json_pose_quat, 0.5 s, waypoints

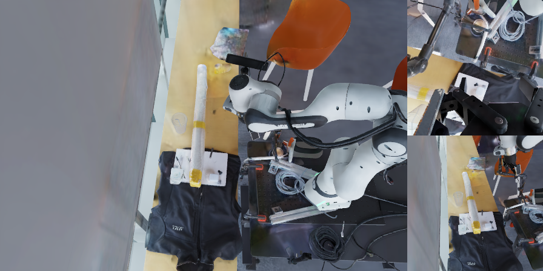R 374 -158 449, -27 0 -96, -34 94 10, 88. Camera 528 464 1590, 4 -45 -89, -100 -9 0
{"arm": {"position": [0.374, -0.158, 0.449], "rotation": [0.132, 0.176, -0.975, -0.026], "gripper": 0.088}}

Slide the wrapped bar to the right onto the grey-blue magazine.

{"arm": {"position": [0.487, -0.081, 0.338], "rotation": [0.162, 0.429, -0.886, 0.071]}}
